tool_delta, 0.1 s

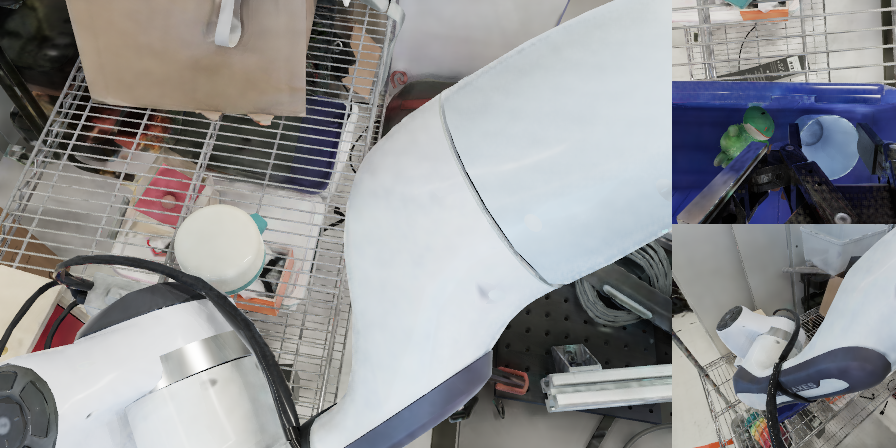R -169 685 128, 7 97 24, 97 -1 -24, 48. Camera 772, 0 89 45, 100 0 0

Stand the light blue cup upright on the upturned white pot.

R501500479500500500460
